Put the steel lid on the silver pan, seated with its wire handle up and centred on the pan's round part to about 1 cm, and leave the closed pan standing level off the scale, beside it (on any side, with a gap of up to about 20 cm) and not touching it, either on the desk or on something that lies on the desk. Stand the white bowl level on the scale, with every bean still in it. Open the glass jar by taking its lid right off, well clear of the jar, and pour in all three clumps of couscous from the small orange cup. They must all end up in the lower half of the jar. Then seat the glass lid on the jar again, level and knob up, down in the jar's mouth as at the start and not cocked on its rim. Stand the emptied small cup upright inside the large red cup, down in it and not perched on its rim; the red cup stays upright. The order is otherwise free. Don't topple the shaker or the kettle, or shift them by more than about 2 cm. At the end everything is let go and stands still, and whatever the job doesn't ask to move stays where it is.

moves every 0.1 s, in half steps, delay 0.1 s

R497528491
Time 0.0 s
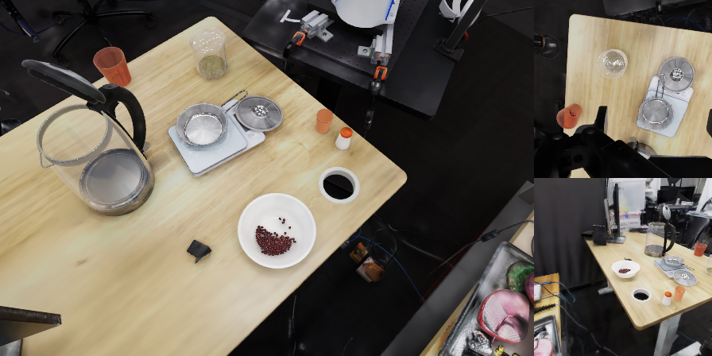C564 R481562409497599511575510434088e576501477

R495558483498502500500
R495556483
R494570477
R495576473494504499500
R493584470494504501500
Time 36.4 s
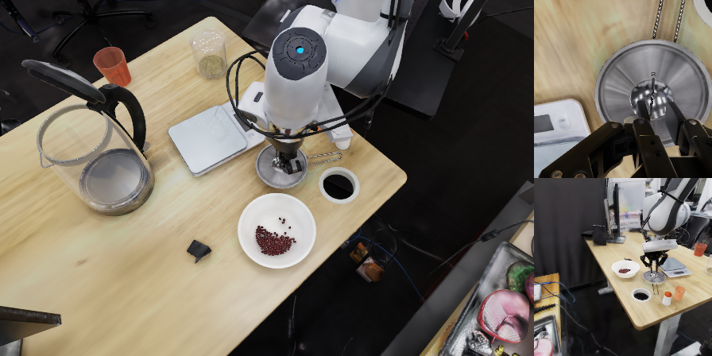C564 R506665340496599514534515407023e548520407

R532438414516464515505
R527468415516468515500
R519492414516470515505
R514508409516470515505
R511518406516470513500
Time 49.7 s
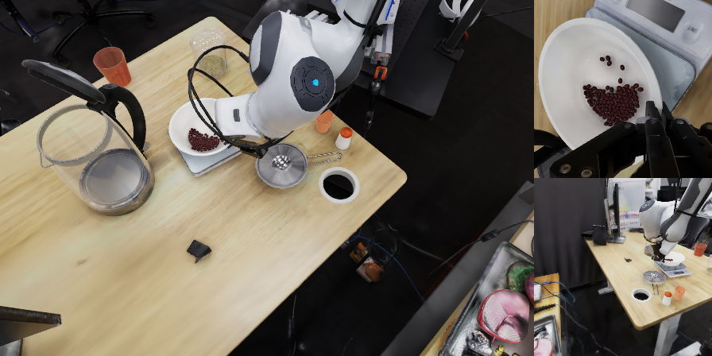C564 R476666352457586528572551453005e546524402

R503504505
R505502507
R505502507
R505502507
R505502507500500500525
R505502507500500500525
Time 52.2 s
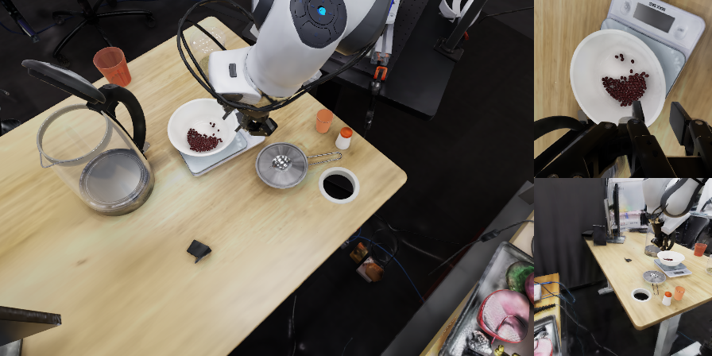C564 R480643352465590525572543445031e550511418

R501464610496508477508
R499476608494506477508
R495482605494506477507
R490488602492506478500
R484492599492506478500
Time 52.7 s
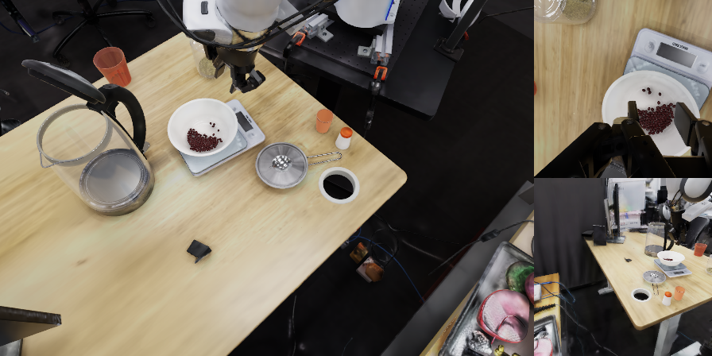C564 R476635373478595524572532438039e549504434

R483496596489506480500
R480500592487506479508
R478502591487506479508
R476504589487506479506
R474508587487506481500
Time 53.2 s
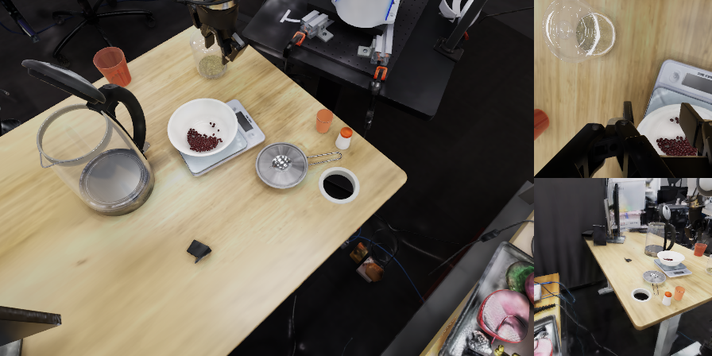C564 R471635391490597521571522433047e549502442

R473510585487506481500
R473512585487506483500
R469512584485506483500
R470512578487506483500
R472512568486504485500
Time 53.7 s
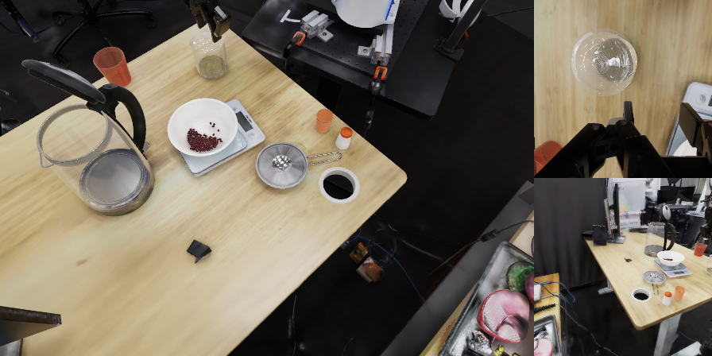C564 R465636407500599517569512428047e547501446

R476512557490504488500
R486512534494502491500
R487514528494500491500
R490514525496500491500
R487514526496500491500
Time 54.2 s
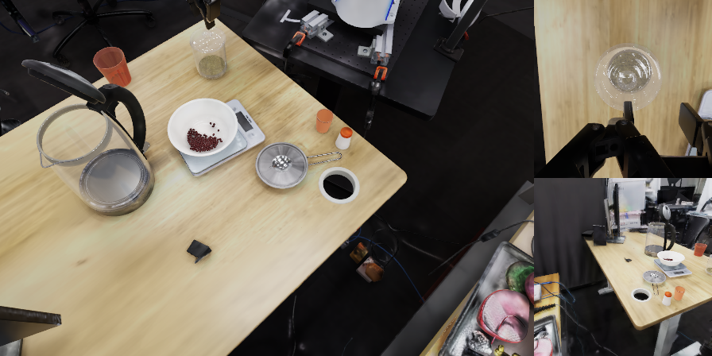C564 R462637416505599512567505426047e546501448

R485514526496502491500
R486512522496500491500
R484510520497500493500
R484510520497500493500
R481510527497500491500
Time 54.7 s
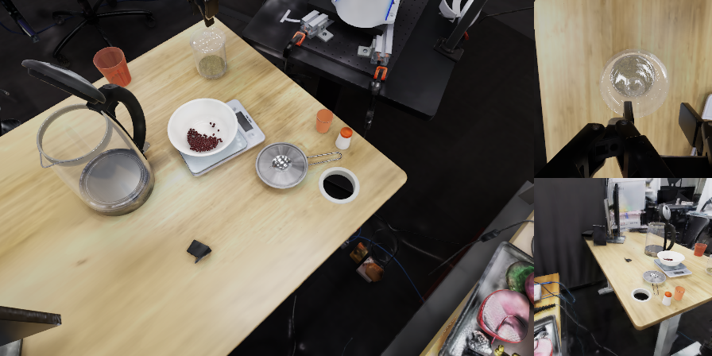C564 R461638419507599510566503425047e545502448

R481510529497500491500
R481510529499500492500
R482510531499500494500
R482510531499498494500
R483508529
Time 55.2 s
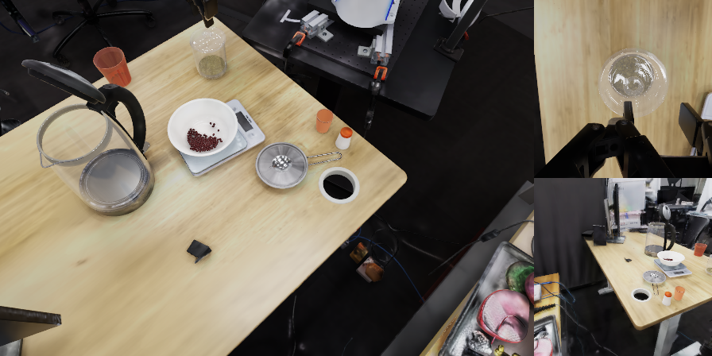C564 R461639419508599510565502424047e544502447

R483508529
R483508529
R483508529
R483508529
R486530534
R487550536
R487550536
R485558538
R485560538
R487562538
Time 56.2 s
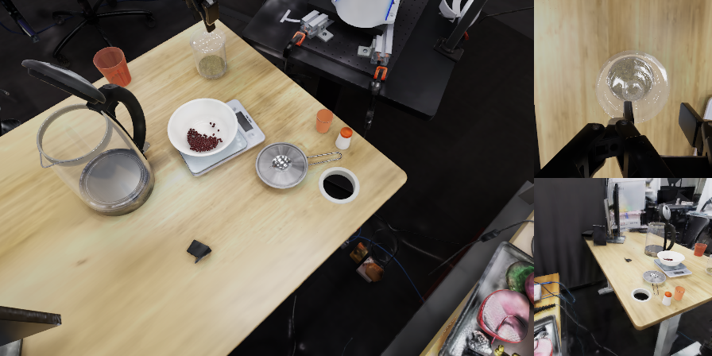C564 R462642419509599510565501424047e543503445

R489570541
R490576543
R492584543
R494590546
R494596546
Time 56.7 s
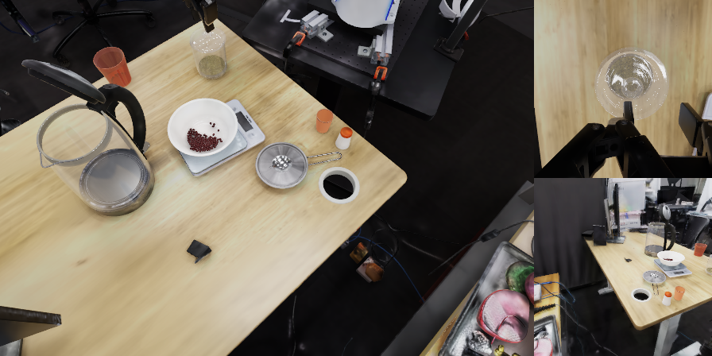C564 R461642418509599509564501423047e543503445

R495602548501494496500
R500500500500500500500
hold
R500498500
hold
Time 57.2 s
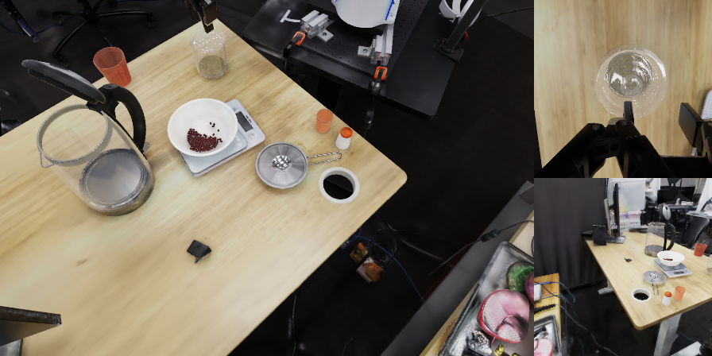C564 R461641418509599508564500423047e543503445

hold
hold
hold
hold
hold
hold
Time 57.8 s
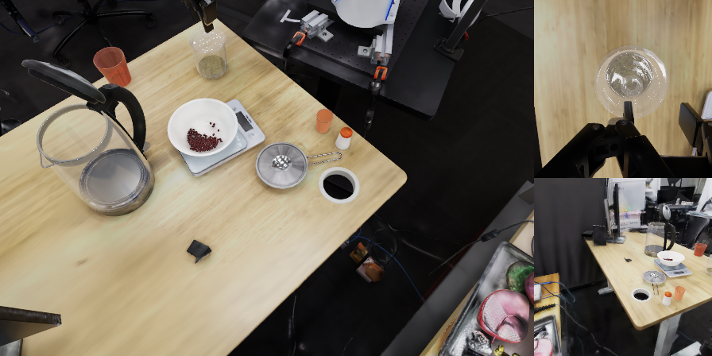C564 R461641418509599508564501423047e543503445

hold
R505498493502490498500
R508496487507478495500
R511494482511466494500
R510494477514456492500
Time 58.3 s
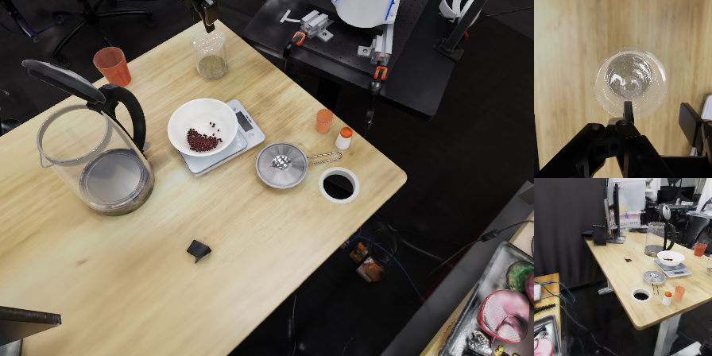C564 R462641417509599511567502426047e543503445

R504494480516450491500
R500496486516446489500
R493500495516446489500
R488504500516446489500
R485508505518446489500
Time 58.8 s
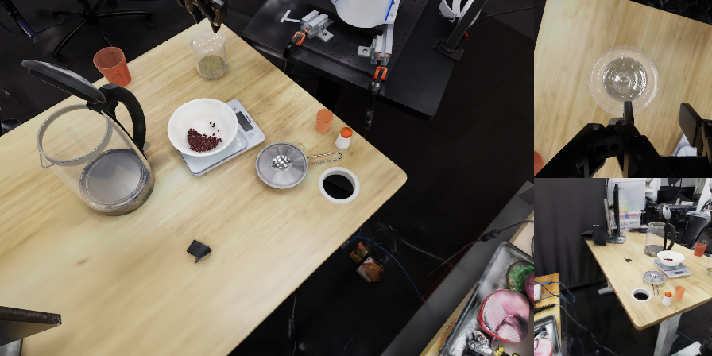C564 R464639415508597524588504452047e543503443

R482510509518446489500
R482510511518446489500
R481510513519446487500
R484510507514460490500
R485510505514464490500
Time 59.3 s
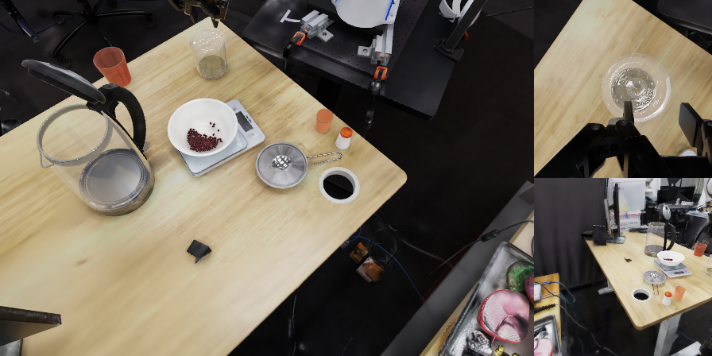C564 R462639418503593536598504481047e543504440

R485508505514464490500
R485508503512468492500
R488508500510476492500
R490508498505484493500
R492508497503488494500
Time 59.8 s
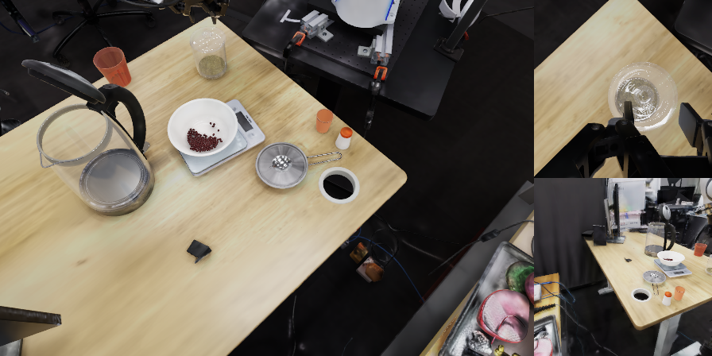C564 R461639420500591541600502496047e542504439

R493508495503492494500
R493508495503494496500
R493508495503494496500
R495508495503496496500
R494508497
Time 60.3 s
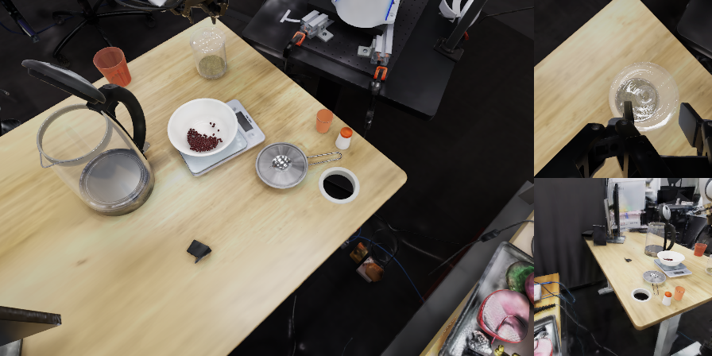C564 R461639419500591542600501499047e542505438

R496506499
hold
hold
hold
R504498499
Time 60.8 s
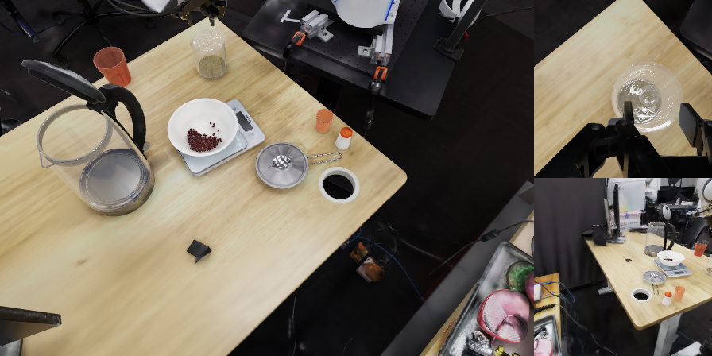C564 R460640419500590544600500500047e541505436

R505498497
R505498497
R505498497
R504498499
R502498500
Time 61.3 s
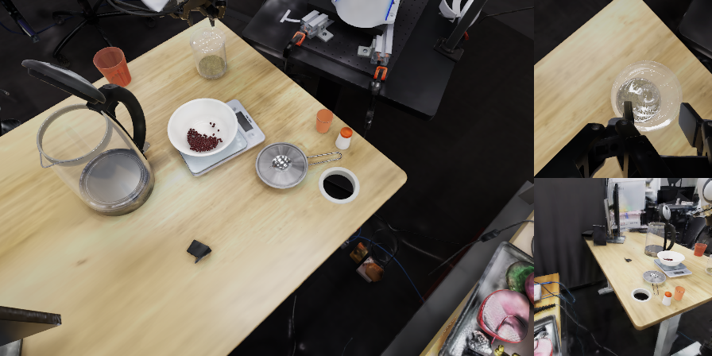C564 R460640419500590543600500499047e540505437

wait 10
R504522511
R503540519
R502552523
R497550518
R493550515
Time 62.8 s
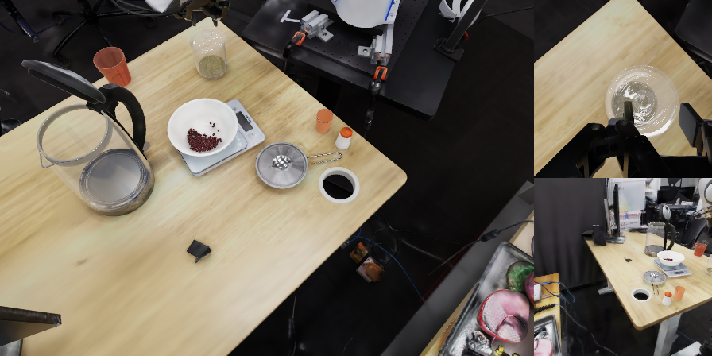C564 R461643421502590543600499499047e540506437

R490546512
R488544510
R488540508
R488538508
R488536508
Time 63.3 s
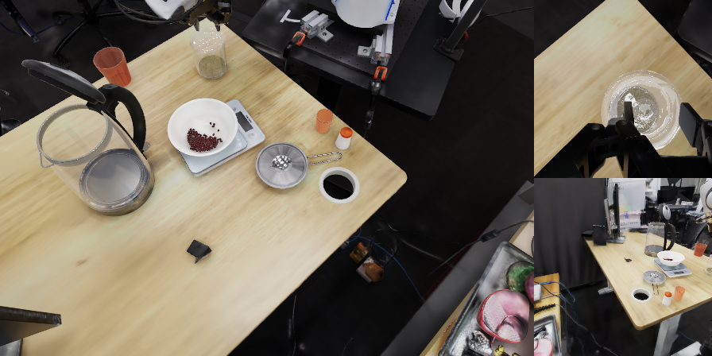C564 R462649424502590543600499498047e538507435

R488534508
R488534508
R489528506
R487524502
R488518500
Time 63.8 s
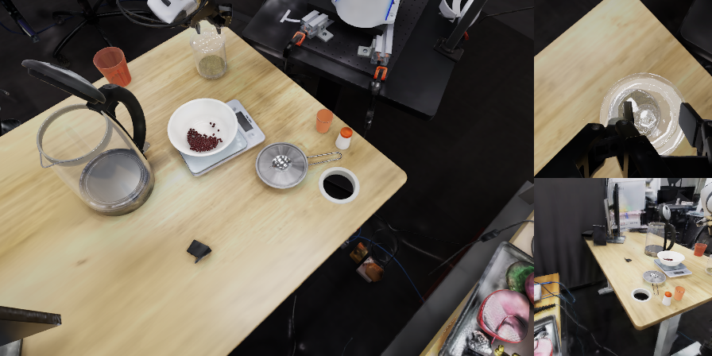C564 R462652425502590543600498498047e537508433

R488516500
R488516500
R488516500
R490514500
R494510501
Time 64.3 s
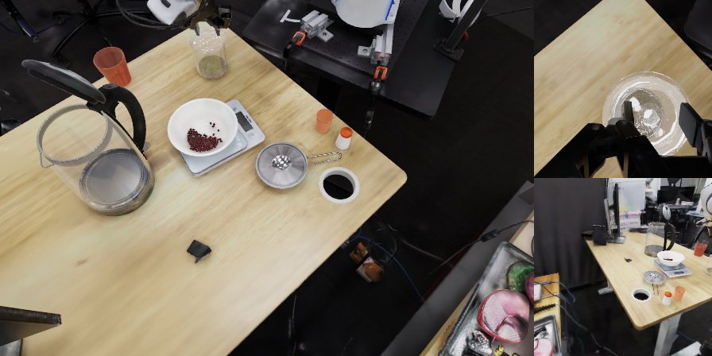C564 R461653425501591542600499499047e536508433

R496506501
hold
hold
R498496500
R498496498
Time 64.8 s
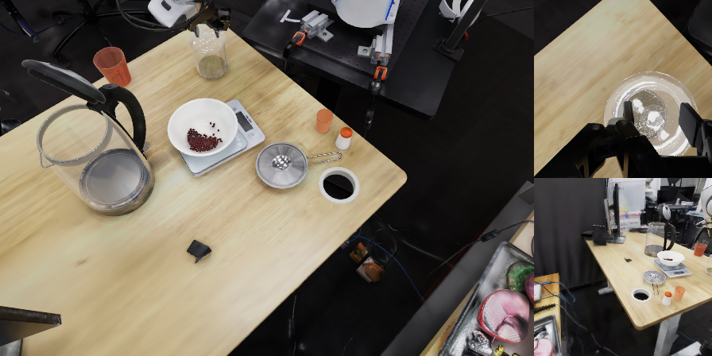C564 R460654425501591542600500499047e535509432

R498496498
R498496498
R498496498
R498496498
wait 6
R502498502
R502498502500500500460
R502498502500500500460
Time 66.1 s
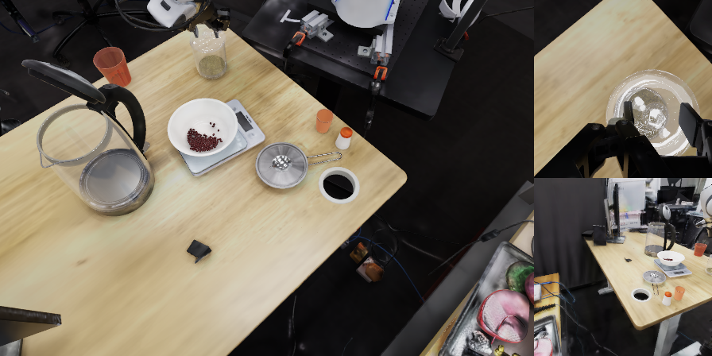C564 R460654425500591542600500500045e535509432

R502498502500500500460
R504498503500500500467
R504498501500500500474
R504498501500500500474
R504498501500500500474
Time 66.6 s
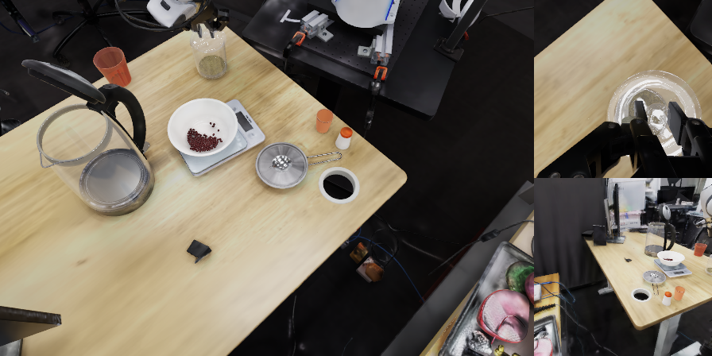C564 R460654425500590543600500500026e536508433

R504498501
R504498501
R504498501
R504498503
R508474501
R512448502
R533436488
R554434471
R566442461
R576468453
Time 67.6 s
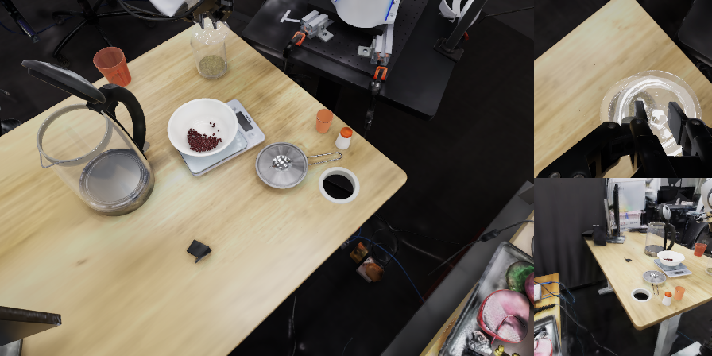C564 R465644423500590543600499501026e541505437

R581490447
R583506446
R581520445
R579528445
R577534445
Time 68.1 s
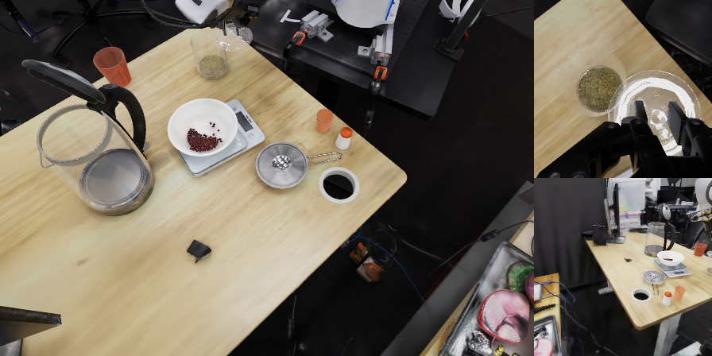C564 R480644413499590543600500502026e547503440

R575542442498506500490
R572550440496506499490
R568558437496506501490
R564568438496506501490
R562578440496506501490
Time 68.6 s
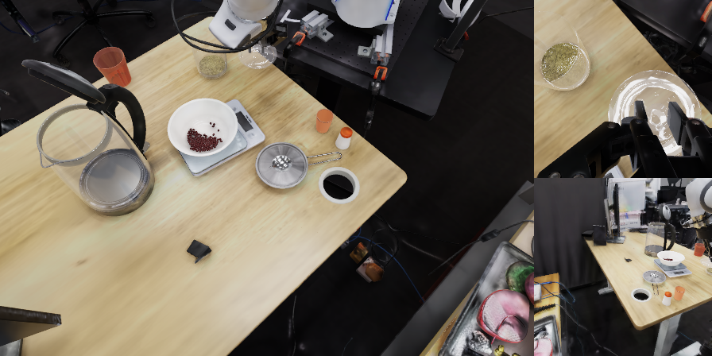C564 R493649405499590544600500502026e549503437

R559584442498506500490
R550590448498508500490
R541590454498508500490
R529586461498506500490
R520578465498506500490
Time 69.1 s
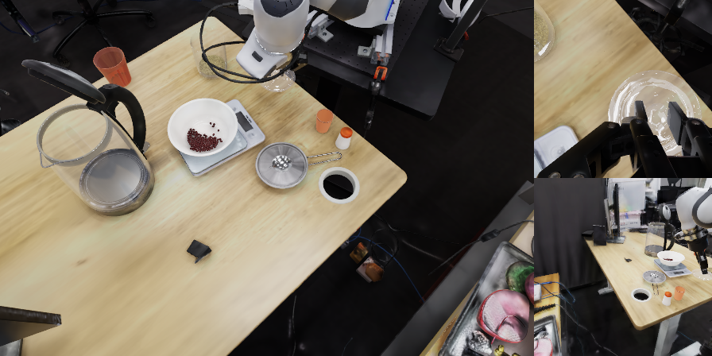C564 R504661398499590543600500502026e548507428

R512564468498506500490
R505556470498508502490
R501550472498508502490
R500548476498506502490
R500546476498506500490
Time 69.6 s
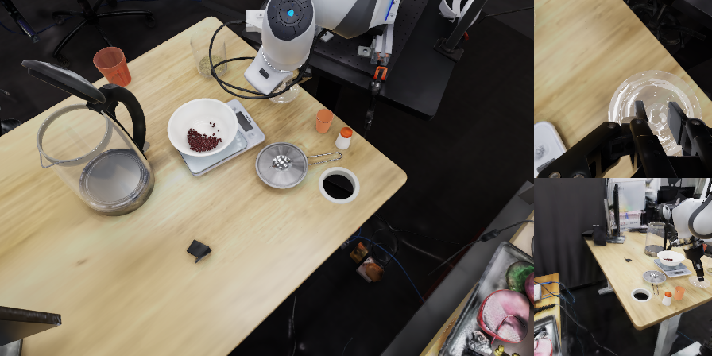C564 R506668397499590543600500502026e546510421

R500544478498506500490
R500544478498506500490
R500544478498506500490
R500540480496506499490
R500534480496506499490
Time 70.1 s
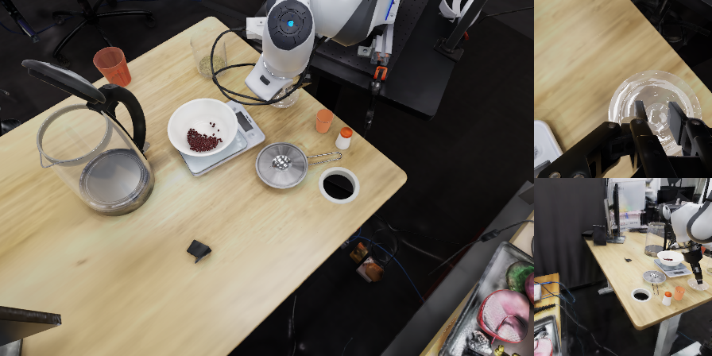C564 R506672396499590544600500503026e545513418

R500530480496508499490
R500526480498508500490
R500524480498506500490
R499524482498506500490
R499522486
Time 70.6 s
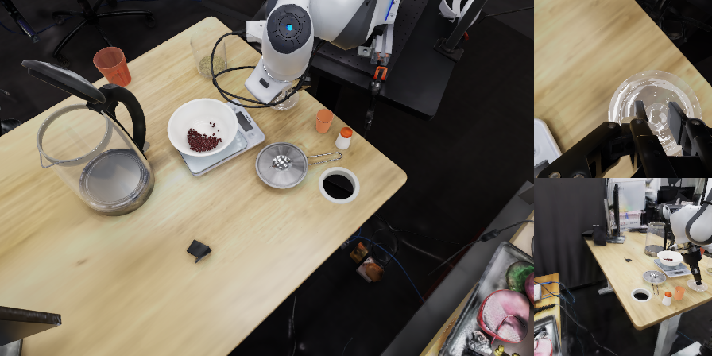C564 R506674395500590543600500501026e544514416

R497516491
R497510495
hold
hold
hold
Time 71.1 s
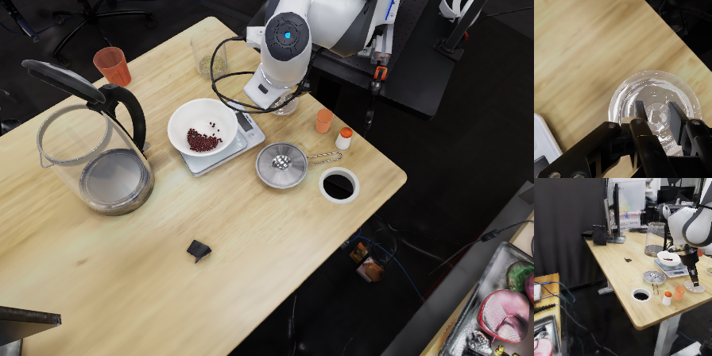C564 R506676393500590543600500500026e543515414

hold
R500502502500500500520
R500502502500500500520
R500502502500500500520
R500502502500500500512
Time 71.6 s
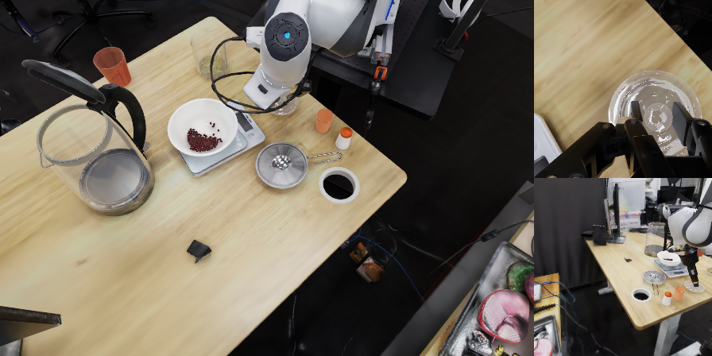C564 R506676394501590543600500499039e543515414

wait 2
R502496500
R502496500
R500496500
R500496500
R500496500
R500496500
R500472502
R500446502
R507438497505516497500
R513438496512532492500
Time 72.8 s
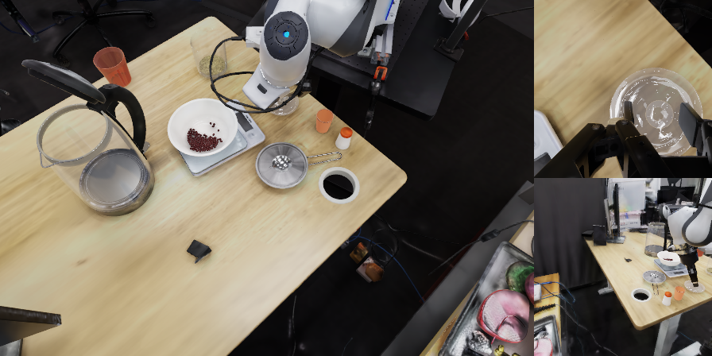C564 R506674393501591542600500499047e543515415

R520448489515544486500
R522462482517548485500
R525472476519550485504
R525482474521550483500
R526490470521550483508
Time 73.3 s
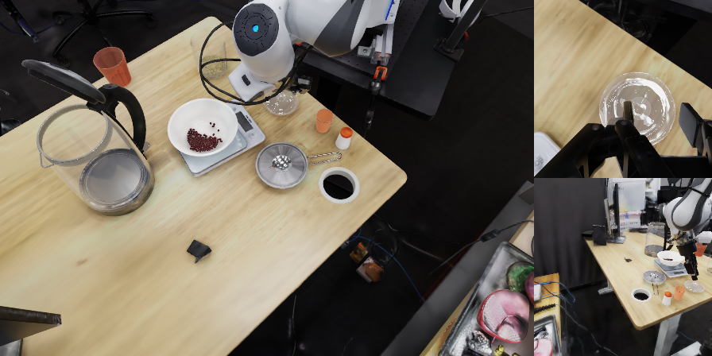C564 R510664390521586546595494468051e542514417

R526496470522550482500
R524498468522550482508
R524498468524552482500
R524496466524552482508
R524496466522552482500
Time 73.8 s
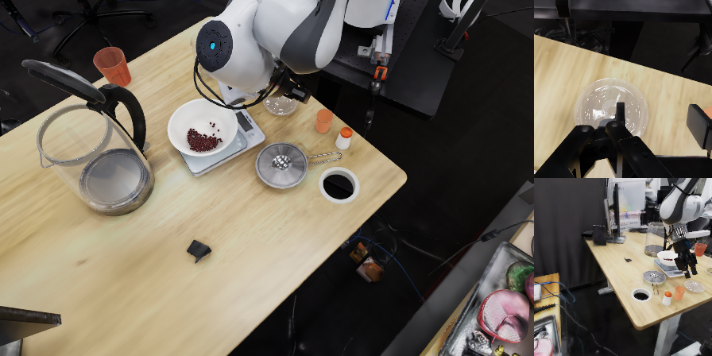C564 R514662385542579544580491441060e538518413

R525496464522550482508
R527494464522550482500
R527494464522550482507
R527494464522550482500
R519496473517536487500
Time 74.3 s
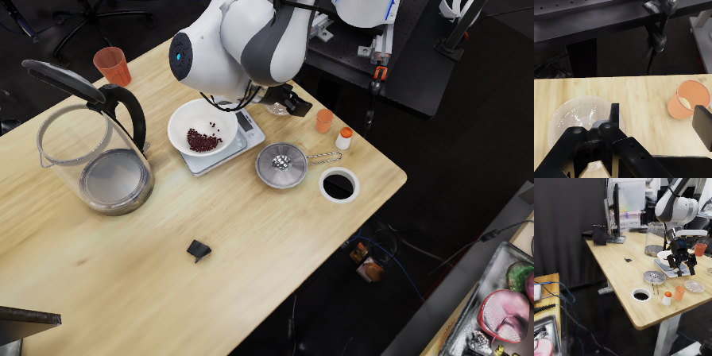C564 R518661379562570535556492418070e533523410

R517496475515532486500
R518496477515530486500
R520494477515530486500
R515496482512524490500
R513496484512522490500
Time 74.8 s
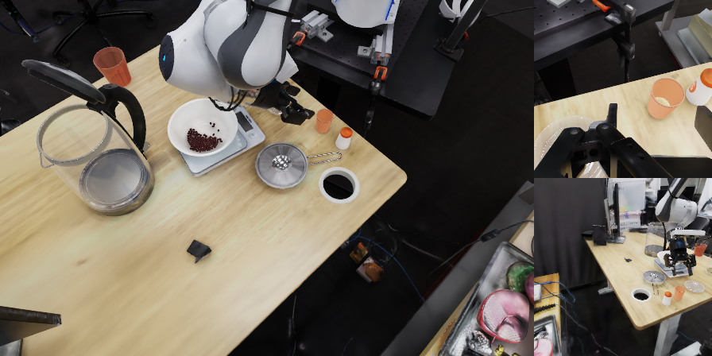C564 R521660374573564525535496407072e530525409

R515496484510522490500
R516494480512524488500
R515496482510524488500
R512496488510518490500
R509498494508510491500
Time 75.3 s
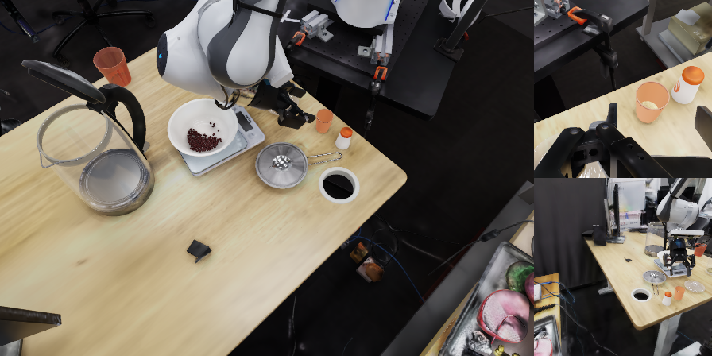C564 R523659372578560518523499403072e529526410

R507498495505504493500
R507498495503502494500
R507500495503502494500
R507500497503502494500
R504500499
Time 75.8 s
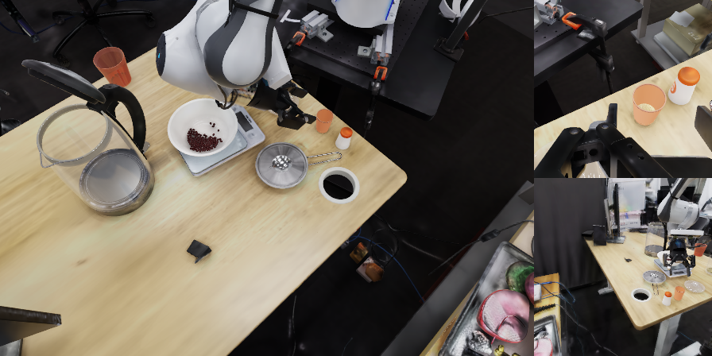C564 R523659371579559516521500402072e528526410

hold
hold
hold
hold
hold
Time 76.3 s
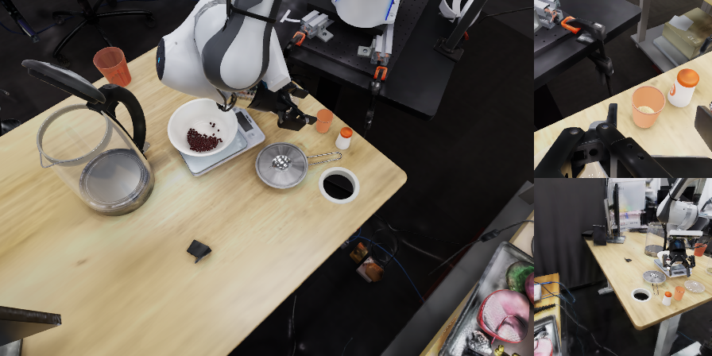C564 R524659371580557517520500402072e527528408

hold
R514520502
R528540505
R539556509
R543564512
R538562513
R532552512497498506500
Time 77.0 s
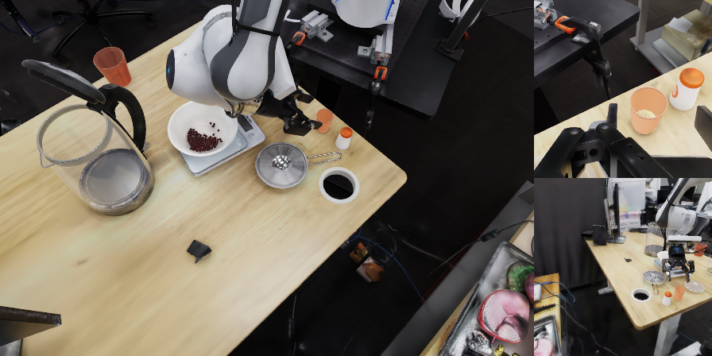C564 R528665371582555517519501402072e527530407

R525542510495496505500
R521534510495496505500
R517530509495496505500
R517528509495496507500
R516528511495496507500
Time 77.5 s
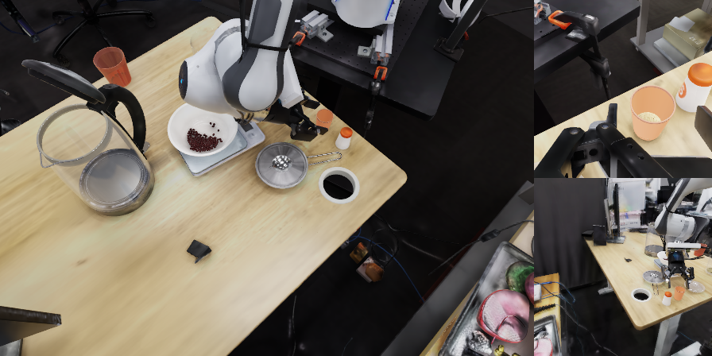C564 R532671372582555517519502402072e526533404

R516528511495496505500
R516528511495496505500
R512524510495496505500
R508520510493496505500
R506514509493496507500
